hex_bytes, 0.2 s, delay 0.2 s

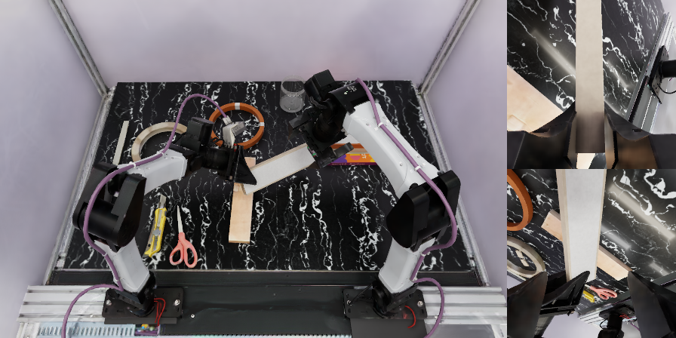R 115 745 511, -9 96 28, 51 29 -81, 86. L -22 841 485, 88 47 10, 44 -70 -56, 22. Camera 949, -1 85 52, 100 2 0

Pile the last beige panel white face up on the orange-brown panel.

8008008008008008000008138458227B882D6ECFFF
